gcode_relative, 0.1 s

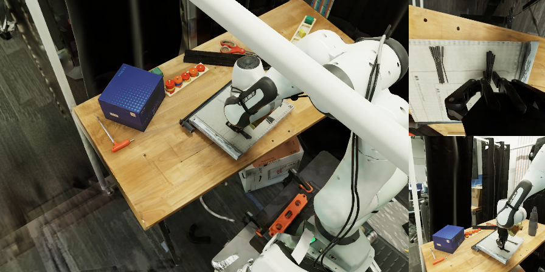R 458 -63 57, -2 1 -100, -5 100 1, 15. Camera -41 552 1234, 40 -36 -84, -67 -74 -1

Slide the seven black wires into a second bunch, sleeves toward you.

G91 G1 X-3.6 Y6.4 Z7.5 A0.4 B0.8 C-0.3 S15.9
